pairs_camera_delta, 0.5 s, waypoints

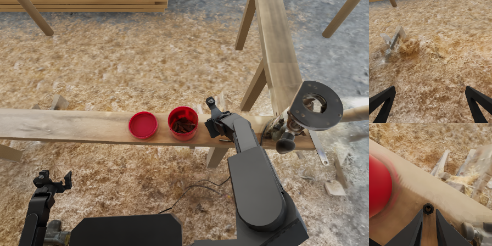R 113 4 774, -20 -1 98, 88 -44 18, 18. L -614 248 930, -12 -51 85, 99 -1 13, 99. Base. Camera 732, -3 -41 -91

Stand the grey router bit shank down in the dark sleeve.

R: position x=-2 y=-1 z=-2 rotation rx=-0.1 ry=-0.3 rz=+0.1 grip=+1 | L: position x=+1 y=-1 z=+0 rotation rx=+0.1 ry=+0.2 rz=-0.3 | base forward=+0 left=+0 turn_left=+0.0
